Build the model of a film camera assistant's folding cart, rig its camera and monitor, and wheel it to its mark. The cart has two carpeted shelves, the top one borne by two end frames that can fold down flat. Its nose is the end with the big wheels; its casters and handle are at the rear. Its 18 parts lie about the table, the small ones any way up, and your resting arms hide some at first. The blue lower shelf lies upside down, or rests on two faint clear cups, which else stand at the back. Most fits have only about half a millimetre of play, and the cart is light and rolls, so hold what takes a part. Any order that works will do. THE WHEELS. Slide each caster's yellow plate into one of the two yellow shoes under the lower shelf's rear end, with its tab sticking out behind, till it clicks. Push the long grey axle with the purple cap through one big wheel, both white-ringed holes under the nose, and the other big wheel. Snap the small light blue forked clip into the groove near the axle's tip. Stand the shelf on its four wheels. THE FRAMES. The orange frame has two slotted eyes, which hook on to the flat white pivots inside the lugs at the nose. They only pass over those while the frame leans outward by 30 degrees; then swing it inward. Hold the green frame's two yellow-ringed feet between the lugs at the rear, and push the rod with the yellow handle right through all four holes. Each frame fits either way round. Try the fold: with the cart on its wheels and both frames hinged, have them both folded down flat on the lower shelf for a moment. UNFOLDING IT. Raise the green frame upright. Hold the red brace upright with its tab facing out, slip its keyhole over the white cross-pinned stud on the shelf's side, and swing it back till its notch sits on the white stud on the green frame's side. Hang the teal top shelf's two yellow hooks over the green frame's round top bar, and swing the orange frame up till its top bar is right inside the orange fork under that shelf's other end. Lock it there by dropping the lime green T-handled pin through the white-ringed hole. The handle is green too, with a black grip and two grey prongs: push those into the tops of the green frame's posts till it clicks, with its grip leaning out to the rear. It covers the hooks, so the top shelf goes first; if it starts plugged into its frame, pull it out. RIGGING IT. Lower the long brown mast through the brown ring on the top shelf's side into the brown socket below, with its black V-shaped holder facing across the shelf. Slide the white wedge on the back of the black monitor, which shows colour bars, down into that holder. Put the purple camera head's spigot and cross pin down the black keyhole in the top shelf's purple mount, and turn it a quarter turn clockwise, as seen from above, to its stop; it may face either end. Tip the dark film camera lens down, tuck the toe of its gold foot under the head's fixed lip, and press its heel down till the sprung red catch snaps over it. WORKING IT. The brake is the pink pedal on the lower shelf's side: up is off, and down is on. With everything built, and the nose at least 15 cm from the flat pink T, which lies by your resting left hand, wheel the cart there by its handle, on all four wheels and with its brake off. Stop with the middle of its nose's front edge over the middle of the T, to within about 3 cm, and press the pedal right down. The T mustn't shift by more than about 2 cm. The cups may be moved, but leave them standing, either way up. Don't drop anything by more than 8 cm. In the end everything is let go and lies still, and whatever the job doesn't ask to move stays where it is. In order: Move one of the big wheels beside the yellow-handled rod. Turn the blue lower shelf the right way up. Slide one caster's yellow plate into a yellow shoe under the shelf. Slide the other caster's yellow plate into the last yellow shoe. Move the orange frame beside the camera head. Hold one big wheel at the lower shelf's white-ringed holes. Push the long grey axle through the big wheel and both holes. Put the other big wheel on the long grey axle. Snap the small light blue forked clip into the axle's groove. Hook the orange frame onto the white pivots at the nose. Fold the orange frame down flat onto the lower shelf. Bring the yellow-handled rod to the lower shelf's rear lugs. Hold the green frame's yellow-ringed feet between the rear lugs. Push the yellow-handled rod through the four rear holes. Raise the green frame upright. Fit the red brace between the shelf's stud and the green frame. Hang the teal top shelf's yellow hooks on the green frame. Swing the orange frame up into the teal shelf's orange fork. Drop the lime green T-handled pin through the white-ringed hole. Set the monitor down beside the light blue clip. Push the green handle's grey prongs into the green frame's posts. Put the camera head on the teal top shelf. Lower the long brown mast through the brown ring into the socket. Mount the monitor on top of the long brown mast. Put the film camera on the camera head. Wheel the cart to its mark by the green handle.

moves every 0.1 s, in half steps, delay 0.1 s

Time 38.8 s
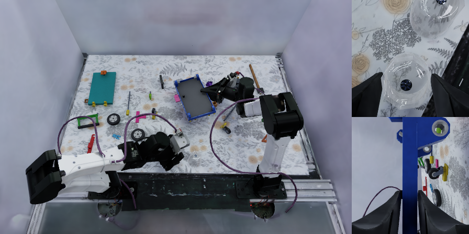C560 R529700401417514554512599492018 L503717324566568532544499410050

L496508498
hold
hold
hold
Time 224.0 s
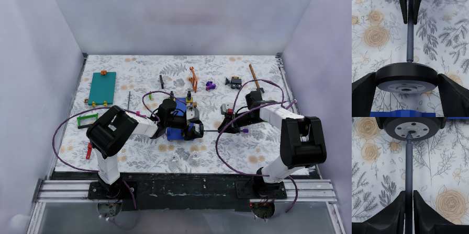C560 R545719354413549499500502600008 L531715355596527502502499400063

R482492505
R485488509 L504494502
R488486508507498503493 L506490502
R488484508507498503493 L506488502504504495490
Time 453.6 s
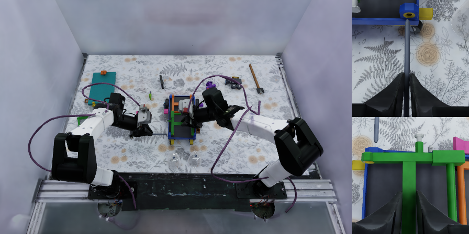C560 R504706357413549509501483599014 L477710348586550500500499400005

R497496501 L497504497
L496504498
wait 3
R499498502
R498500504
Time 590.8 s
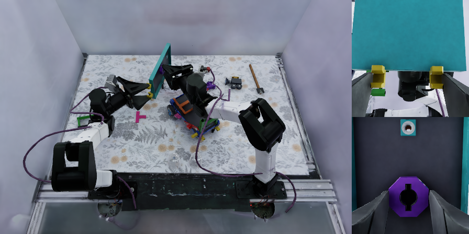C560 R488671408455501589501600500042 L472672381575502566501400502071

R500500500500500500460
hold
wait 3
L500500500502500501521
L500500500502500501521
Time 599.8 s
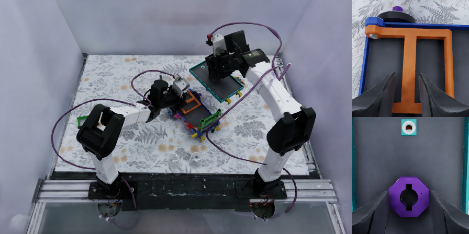C560 R537675400460571558582500557042 L514709391573543554559500419024

L511510500501506498500
L511512500
L512514498
L510514498
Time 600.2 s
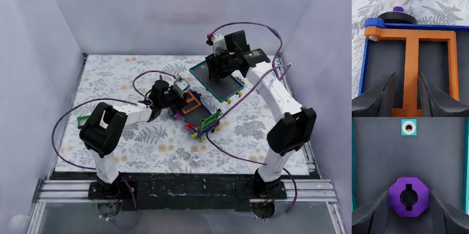C560 R537675400460571558582500557042 L514711392573542554559500419024

L509510495
L507504494
L508502492
L506502492
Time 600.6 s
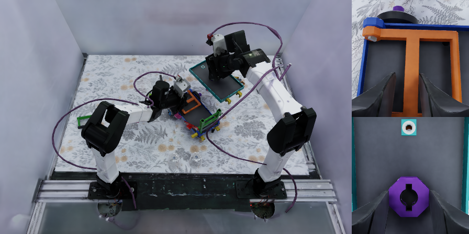C560 R537675400460571558582500557042 L515712393573542554559501419024

L506504492
L505504493
L502504494
L502504496
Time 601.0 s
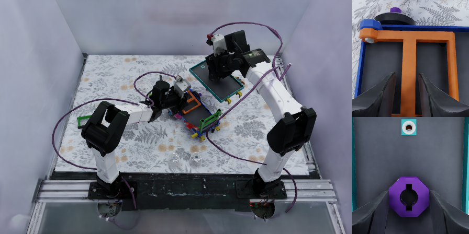C560 R537675400460571558582499557042 L516712392574541552558500418024

hold
hold
hold
L498502499499500502475
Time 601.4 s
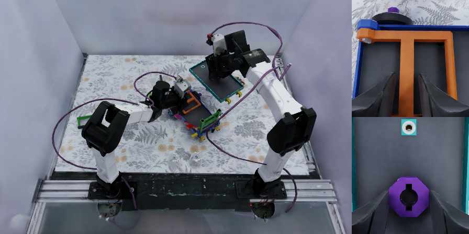C560 R537675400460571558582499557042 L516712392575541552557500418024

L498502499499500502475
L498502499499500502485
L498502499499500502487
L498502499499500502487
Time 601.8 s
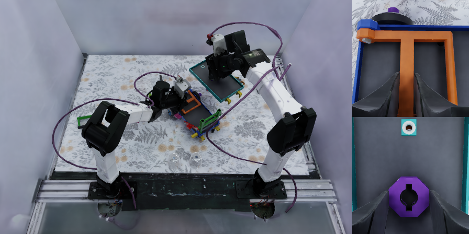C560 R537675400460571558582499557042 L516712392575541552557500418013

L498502499499500502487
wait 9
L498500499494500498490
L498498499488500493490
L497492501476500485490
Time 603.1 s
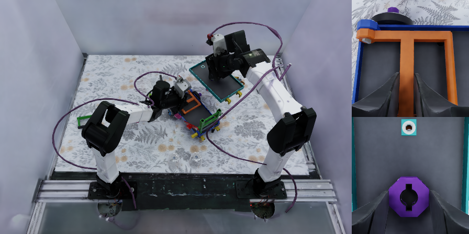C560 R537675400460571558582499557042 L516712392575542551556500417013

L497486501466500477490
L497482503454500469490
L495480507450498465490
L495480507446498464490
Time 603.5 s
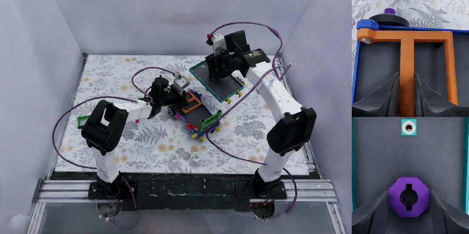C560 R537675400460571558582499557042 L516709392579542544555483418013

L494480504444498463490
L494480504442498462490
L494480504442500462490
L491480505442500462490
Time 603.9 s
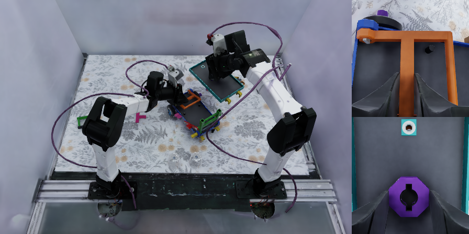C560 R537675400460571558582499557042 L515707394585538536551457426013

L491482505442500462490
L491484507442500462490
L491484507442500462490
L490486509444500463490
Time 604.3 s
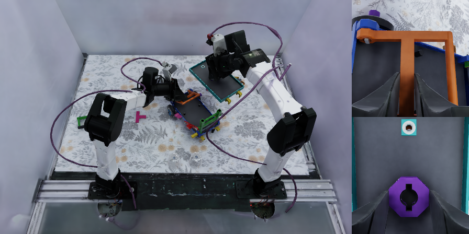C560 R537675400460571558582499557042 L513704396591532528542433439013

L490486509443500465490
L491490507455500472490
L490490509457500473490
L489492510457500473490
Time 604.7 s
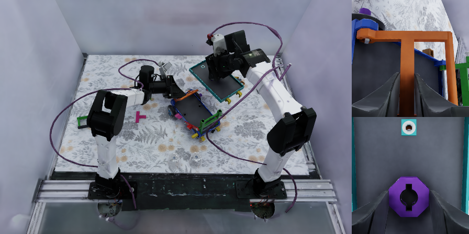C560 R537675400460571558582499557042 L512703398595524522532417455013

L489492510461500474490
L488494512464500478490
L490496509474498484490
L493496506482498490490
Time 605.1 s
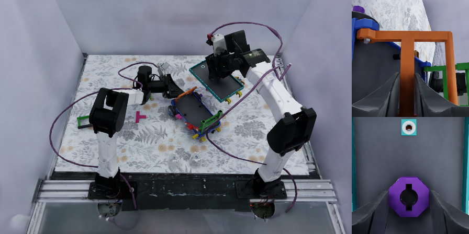C560 R537675400460571558582499557042 L511702399597518518523408468014

L494498504490498493490
L494498504493500495490
L492500503493500495490
L492500503495500496490
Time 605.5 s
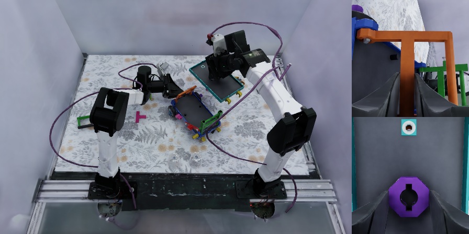C560 R537675400460571558582499557042 L511702399597517518522407471014

L494498504
L495498502
L495500502
L495500502
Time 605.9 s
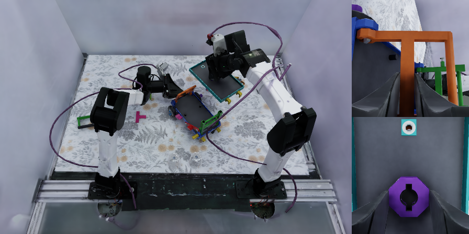C560 R537675400460571558582499557042 L511702400597516518520406473014

L496500500
hold
hold
hold
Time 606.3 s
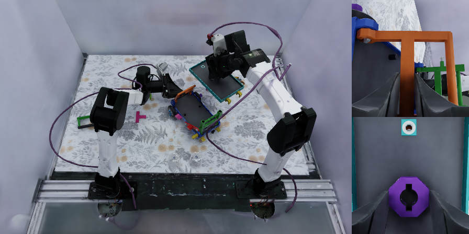C560 R537675400460571558582499557042 L511702400597516518520406473014

hold
R486506492
R473508482
R451514468500502500490
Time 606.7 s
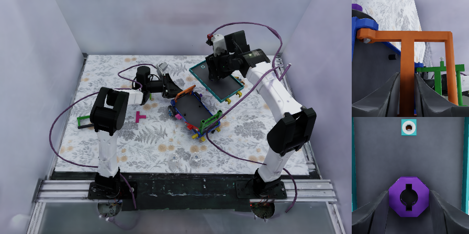C560 R537676400461572558582499557042 L511702400597516518520406473014

R430508455501504503490
R432498455505504504490
R441490461506508507490
R455488472508510508490
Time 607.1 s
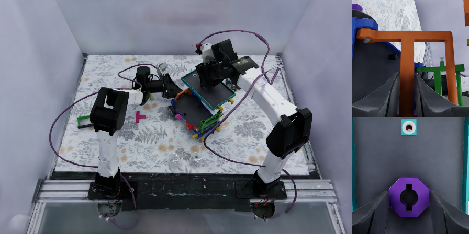C560 R527681392460573555581499559042 L511702400597516518520406473014

R462490477507510505490
R463492480505508504490
R469490482505508504490
R479488489505508504490
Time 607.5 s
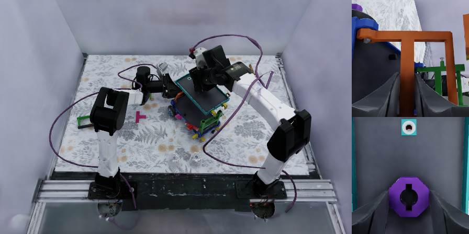C560 R521681389461572557582499557042 L511702400597516518520406473014

R484490491503508503490
R486488492503506503490
R483488488503504503490
R480490487503504503490
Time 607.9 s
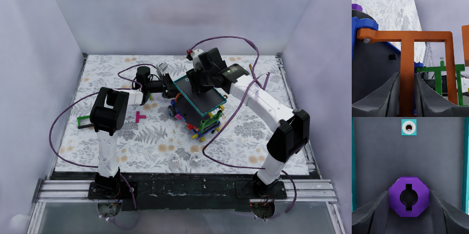C560 R519682388462572558583499556042 L511702400597516518520406473014

R480492487503504503490
R483492488503504503490
R490492493503504503490
R495488496503504503490
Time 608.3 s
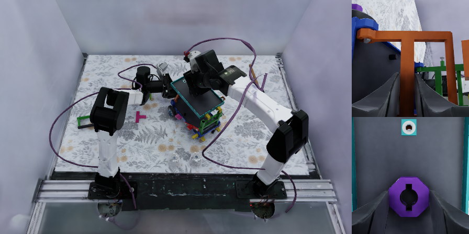C560 R517682386462572558583499556042 L511702400597516518520406472014

R496488498
R496488498
R497486497
R497488497
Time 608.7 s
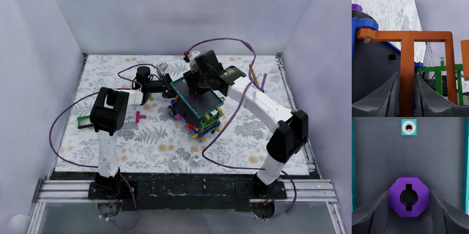C560 R517682386462572559584499555042 L511702400597516518520406472014

R497490497
R498492499
R500498500
hold
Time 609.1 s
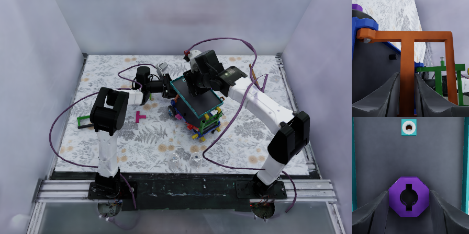C560 R516680386462570560584500554042 L511702400597516518520406472014

hold
R496504498
R493508495
R493508495
R495508496
hold
